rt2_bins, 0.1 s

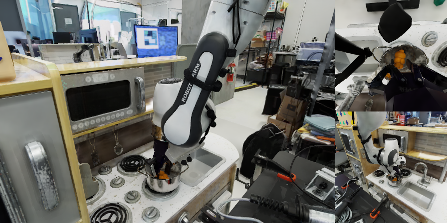R 614 26 46, 10 0 -99, 0 100 0, 51. Camera 206 381 489, 68 -64 -35, -68 -73 0

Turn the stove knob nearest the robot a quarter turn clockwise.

0 128 128 128 128 128 128 111
